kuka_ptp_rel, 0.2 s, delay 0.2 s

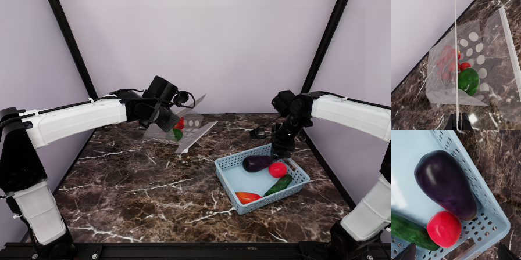R joints 23 93 76 -61 -2 -56, 320 -286 137, 19 11 -98, 95 -28 16, 81. L joints -45 101 92 -37 -25 13, 391 112 236, 74 -14 -66, -54 -71 -45, 2. Camera -180 8 658, 77 1 -64, 0 -100 -1

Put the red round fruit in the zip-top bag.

R: PTP_REL {A1 -0.23, A2 -0.59, A3 -0.98, A4 0.43, A5 0.84, A6 -2.82}
R: GRIP(86.8)
L: GRIP(0.0)
